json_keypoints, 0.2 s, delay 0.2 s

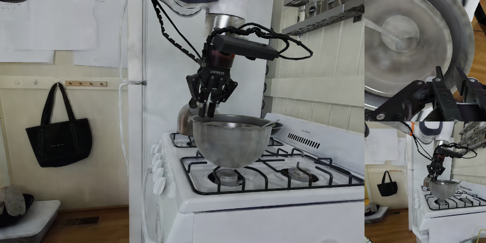R 377 -487 187, 8 18 -98, -77 63 5, 21. Camera -108 -661 251, 88 44 -17, 45 -89 4
{"arm": {"points": [366.7, -508.8, 304.6, 392.5, -500.3, 185.9, 360.6, -474.0, 188.0]}}

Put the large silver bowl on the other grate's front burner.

{"arm": {"points": [364.7, -518.8, 305.8, 385.8, -510.2, 186.1, 354.6, -482.8, 189.8]}}
